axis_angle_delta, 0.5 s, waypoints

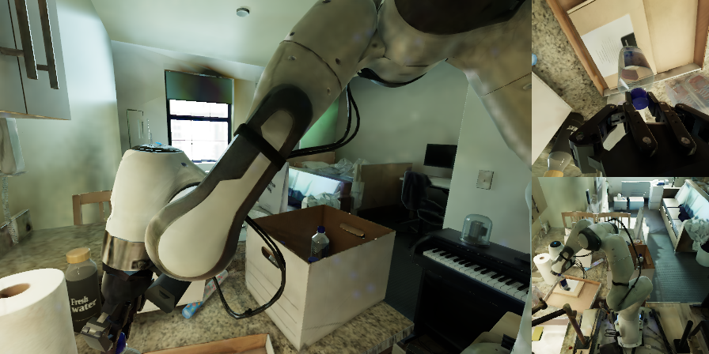R 392 541 202, 12 23 -97, -83 56 3, 30. Camera -14 483 558, 86 -48 -19, -48 -87 3

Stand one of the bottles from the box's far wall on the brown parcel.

position: 1.1 0.9 -0.5; rotation: -0.08 -0.94 -0.32 2.4; gripper: 0.0
